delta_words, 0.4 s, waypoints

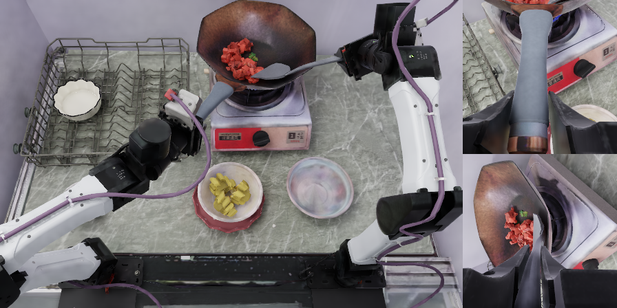R 280 610 601, 4 64 77, 44 68 -59, 12. L -53 697 466, 46 22 86, 88 1 -47, 35. Camera 956, 4 87 48, 100 -4 0

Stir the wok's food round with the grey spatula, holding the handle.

R left 6 up 32 away 15 tipaway 9 ccw 2 tipright 20 close 12 L right 2 up 10 away 4 tipaway 2 tipright 1 close 35
